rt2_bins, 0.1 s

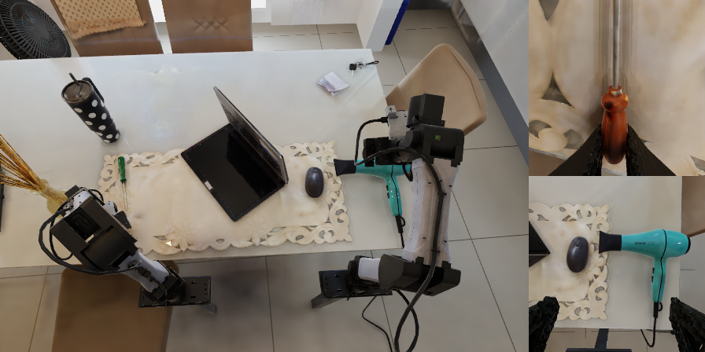R 276 -311 314, 45 0 -89, 2 -100 0, 94. L 172 451 16, -8 -6 -100, 51 -86 1, 19. Camera -123 21 996, 45 -3 -89, -5 -100 1

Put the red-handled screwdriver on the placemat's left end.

0 128 128 128 128 128 128 0 128 128 129 128 129 129 120
